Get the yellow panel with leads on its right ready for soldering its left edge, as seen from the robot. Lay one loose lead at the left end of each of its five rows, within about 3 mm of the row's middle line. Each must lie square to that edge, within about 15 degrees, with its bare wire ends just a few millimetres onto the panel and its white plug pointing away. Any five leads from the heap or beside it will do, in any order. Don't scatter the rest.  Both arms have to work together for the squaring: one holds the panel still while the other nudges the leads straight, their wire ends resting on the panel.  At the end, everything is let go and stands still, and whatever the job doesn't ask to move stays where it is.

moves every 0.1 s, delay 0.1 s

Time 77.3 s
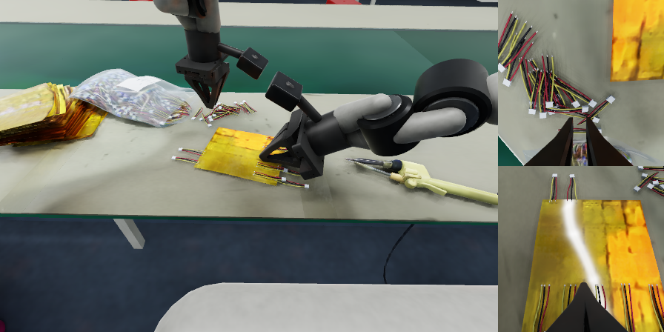C546 R506575326424562521526500597000e607510269 L482570360500600501467501406011e442498280

L503504509499504500500
L501503507
L502501506500502500500
L503500507501503500500
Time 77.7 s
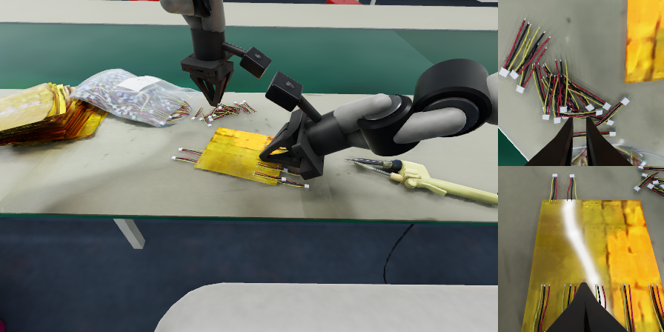C546 R506575326424562521526500597000e607510269 L483571363501600500463500407011e442500283

L502501509
L503502509500502500500
L502502505
L500502502
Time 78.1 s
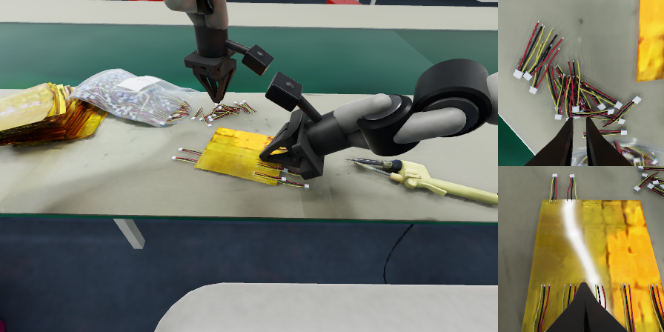C546 R506575326424562521526500597000e607510269 L484571365501600500461500408011e443501285

L499501501
L499501501
L499501502
L499501502
L499501501
hold
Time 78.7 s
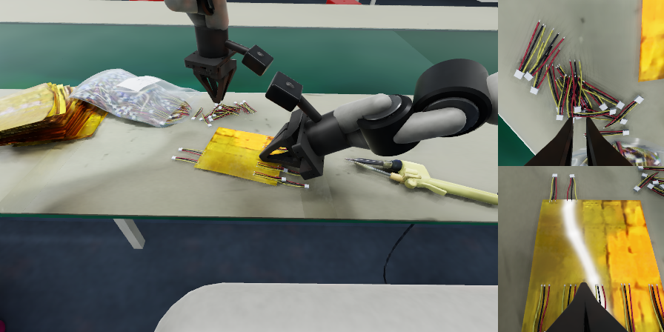C546 R506575326424562521526500597000e607510269 L484571365501600500460500408011e443501285

hold
L500503501
L501506501
L501507501
L500506502
L500506502
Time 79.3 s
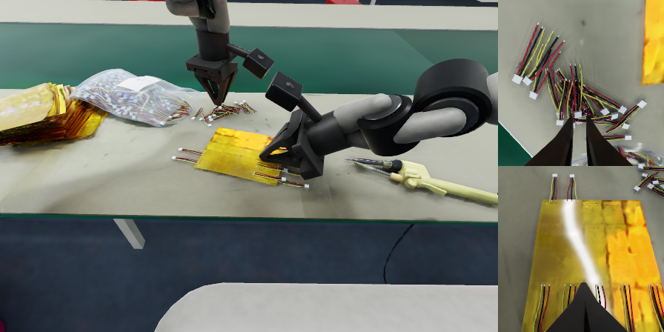C546 R506575326424562521526500597000e607510269 L485573365501600500460500408011e443502286

L500506502
L500505501
L498503501
L498502501
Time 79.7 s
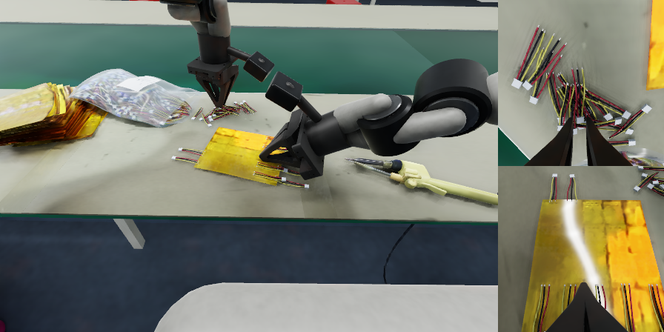C546 R506575326424562521526500597000e607510269 L485574366501600500460500408011e443502287

L499502501
L499502501
L498501501
hold
hold
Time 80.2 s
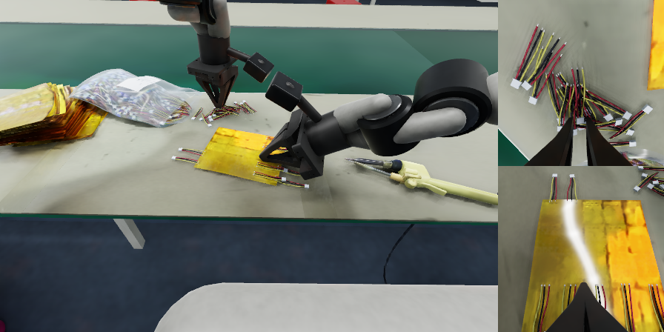C546 R506575326424562521526500597000e607510269 L485574366501600500460501408011e443503287

hold
L500503500
L500505500
L501505499
L501503499
L501502499
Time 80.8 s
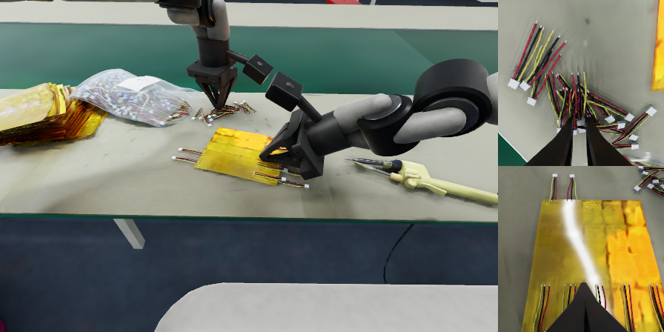C546 R506575326424562521526500597000e607510269 L484575366501600501460501408011e443503287

L501502499
L501502499500500501489
L501502499500500501489
L501502499500501500495
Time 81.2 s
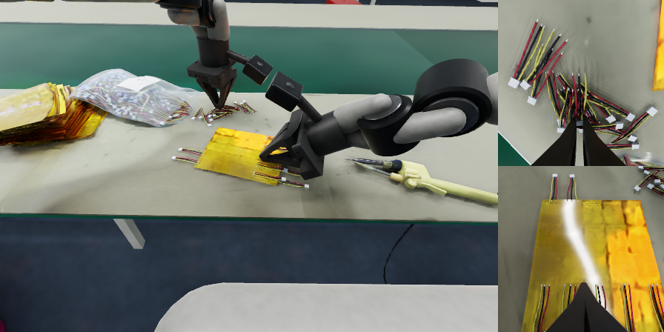C546 R506575326424562521526500597000e607510269 L484575366500600501460501408005e443503287

L500501499500501500495
L500501499500500500495
L499498500
L498495500
L495490502
L492485503
L491483504
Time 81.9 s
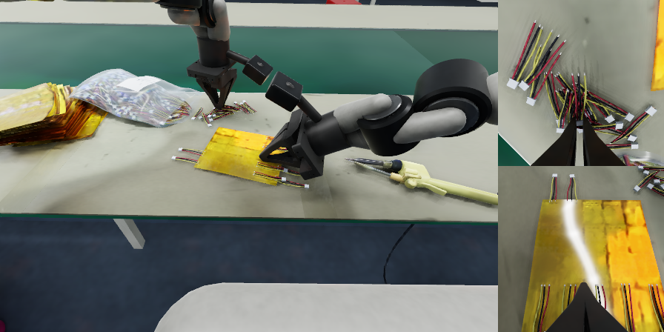C546 R506575326424562521526500597000e607510269 L484575366500600499460499409005e443503287

L490481505
L494486504
L497491502
L499494502
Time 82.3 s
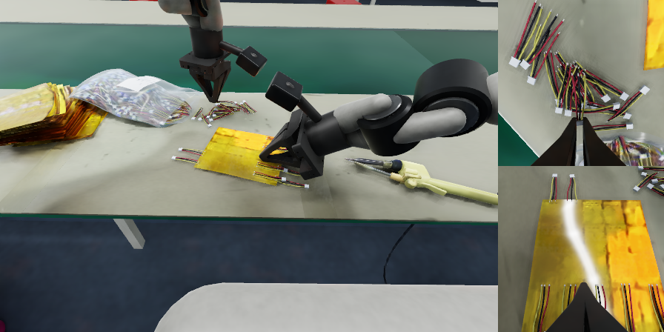C546 R506575326424562521526500597000e607510269 L481572367500600500460500408005e443502286

L499494501
L499494501
L499494501
L500495502
L500497501
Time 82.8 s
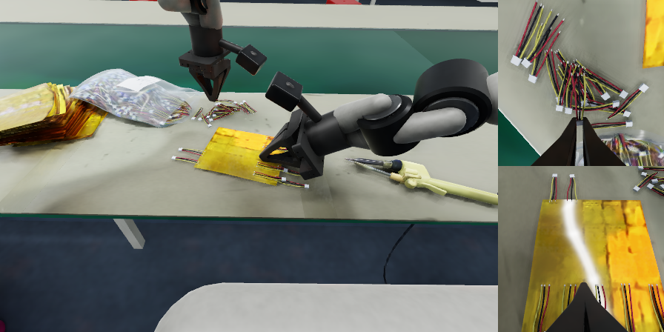C546 R506575326424562521526500597000e607510269 L481571367500600500460500408005e443502285

hold
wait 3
L496499490500499500495
L492499479500498500495
L487499471500496500495
